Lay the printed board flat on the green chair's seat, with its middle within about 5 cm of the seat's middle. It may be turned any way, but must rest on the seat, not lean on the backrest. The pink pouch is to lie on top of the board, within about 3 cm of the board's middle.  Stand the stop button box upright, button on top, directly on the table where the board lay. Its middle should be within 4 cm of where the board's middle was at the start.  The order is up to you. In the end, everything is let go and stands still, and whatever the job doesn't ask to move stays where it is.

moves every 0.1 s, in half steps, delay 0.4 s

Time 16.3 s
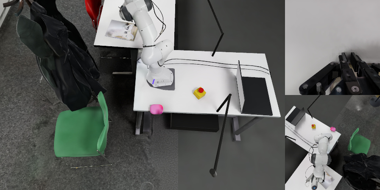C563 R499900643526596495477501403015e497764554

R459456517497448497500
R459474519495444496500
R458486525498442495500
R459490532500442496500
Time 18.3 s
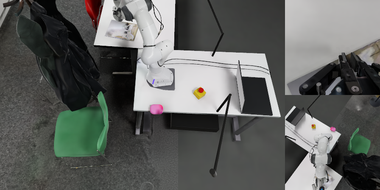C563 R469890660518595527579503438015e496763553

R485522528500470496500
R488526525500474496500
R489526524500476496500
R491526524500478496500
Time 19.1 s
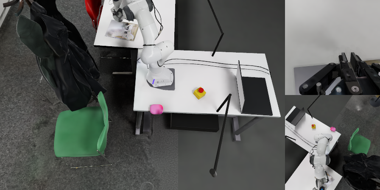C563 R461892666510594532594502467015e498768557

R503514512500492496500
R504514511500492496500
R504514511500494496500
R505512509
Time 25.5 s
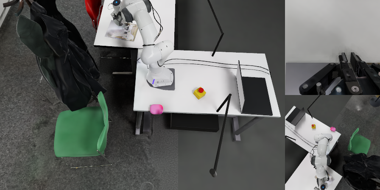C563 R460900663509594533597499477015e495772558

R494528451
R496528452
R496530452
R496528452
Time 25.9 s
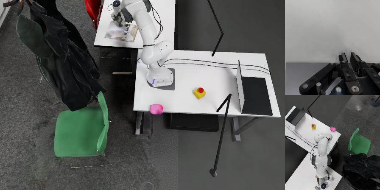C563 R459900660508594534597500478015e494770556

R496530452499498502500
R496530452
R496530452
R496526452
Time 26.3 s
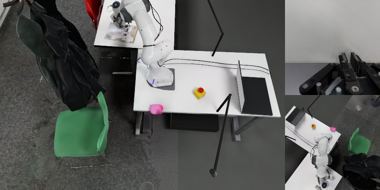C563 R459900657508594534598499478015e494768555

R496528452
R496526452497498501500
R496526452
R496526452
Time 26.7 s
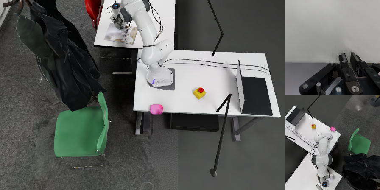C563 R459900653508594534598500479015e493766553

R494522451
R492520450499498502500
R491518452
R492522455
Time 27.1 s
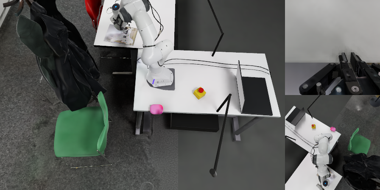C563 R458900650507594534598499480015e493765552

R493524457499498502500
R492524459
R492524459
R492524459
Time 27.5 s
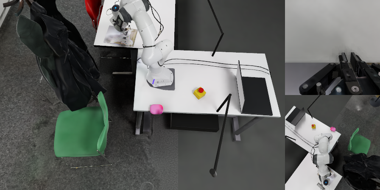C563 R458900646507594533598499480015e492763550

R491524456
R491524456499498502500
R491528456
R491528456
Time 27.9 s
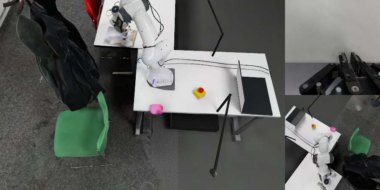C563 R457900643507594533598499481015e492762549

R492522455498498504500
R492526455
R491524452
R490524454
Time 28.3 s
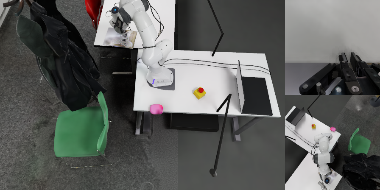C563 R457900640507594533598499482015e491760547

R490526454497500503500
R489526456
R491526456
R490526454
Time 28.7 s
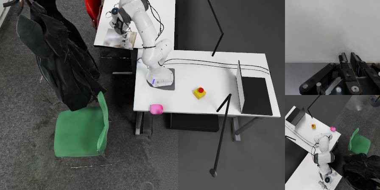C563 R457900637506594533598500482015e491759546

R491524452
R491524452497500503500
R490520458
R490520454
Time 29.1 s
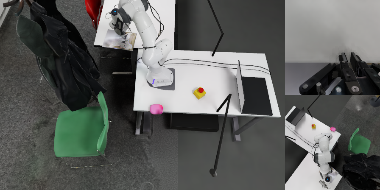C563 R456900634506595532598500482015e490758545

R489520451
R491520456
R490516460
R491518463498502505500e501498498
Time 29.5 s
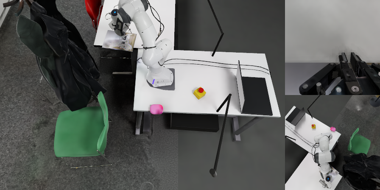C563 R456900631506595531598500482015e490757544

R491518467e501502503
R492518474
R490522478
R489524480
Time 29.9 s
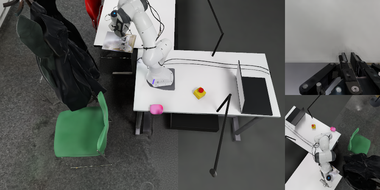C563 R455900627506595531598500483015e490756542

R489524482
R500500500500500500500
hold
hold
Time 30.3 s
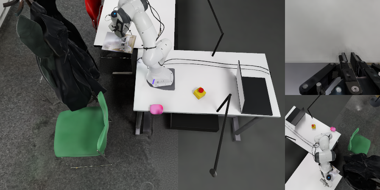C563 R456900626506595530598500482015e490755542

hold
hold
hold
hold
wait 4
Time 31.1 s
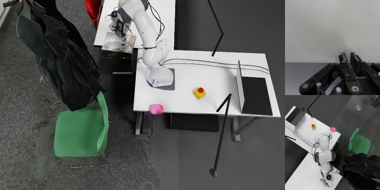C563 R456900626506595531598500482015e490755542

hold
R496484500485494500500
R496468498470488499500
R500442500465480495500
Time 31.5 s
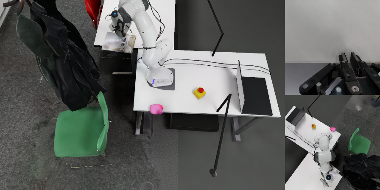C563 R456900626505595530598500482015e491755542

R504420506468474492500
R506416505493474486508
R503424497516478483508
R501442487532482482510
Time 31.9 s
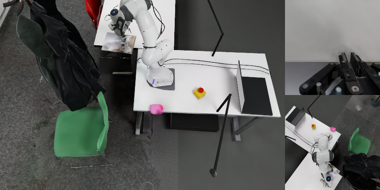C563 R456899624507597522599497483015e495754544

R507456479541486481500
R510462474547488484507
R512464473549488485500
R516464465547488484508
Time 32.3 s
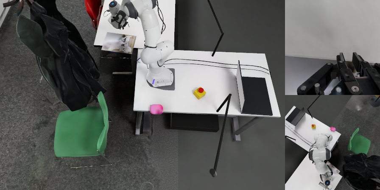C563 R458887627512597521599489494023e502748543

R516466459544486485500
R522468446541484481506
R530470439539484476500
R537474424537484473505
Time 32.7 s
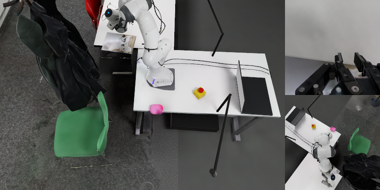C563 R460881625523587544597476496030e495744532

R541476415534484469500
R542482407528482467500
R544484403525482463500
R533486427517486473500
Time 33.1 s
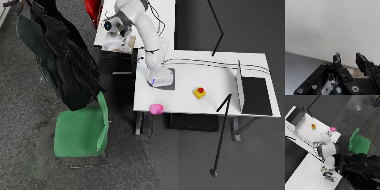C563 R464878619528571564594465498037e490742522

R526492428515484472500
R520496428516482470500
R514502421517478464500
R506508415516476459500
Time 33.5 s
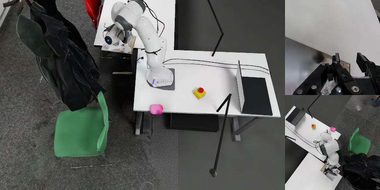C563 R469877606533554577586449499040e487741514

R495518419516474455500
R490524425517474453500
R486530430516476450505
R484534433514478449505
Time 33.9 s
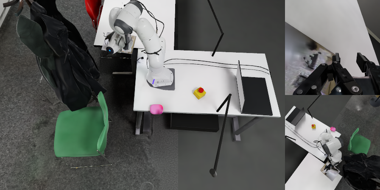C563 R472876596534542584577436501040e484741508

R478536437513480447500
R471538443511480446500
R462540448512480444500
R460540449512480444500
